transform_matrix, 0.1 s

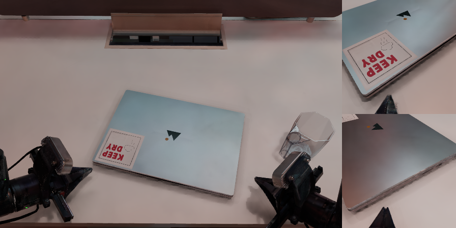R 321 -194 55, 67 62 -41, 68 -73 1, 0. L 347 166 52, 54 -73 -42, -81 -59 -2, 0. Camera 72 -10 603, 61 0 -79, -1 -100 0
right matrix: 0.292 0.685 0.668 0.321 0.289 -0.729 0.621 -0.194 0.912 0.011 -0.411 0.055; gripper: 0.000
left matrix: 0.232 -0.808 0.542 0.347 -0.350 -0.589 -0.728 0.166 0.908 -0.021 -0.419 0.052; gripper: 0.000

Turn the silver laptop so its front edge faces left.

right matrix: 0.293 0.722 0.627 0.323 0.311 -0.692 0.651 -0.186 0.904 0.004 -0.427 0.050
left matrix: 0.226 -0.841 0.491 0.349 -0.365 -0.540 -0.758 0.159 0.903 -0.008 -0.429 0.049
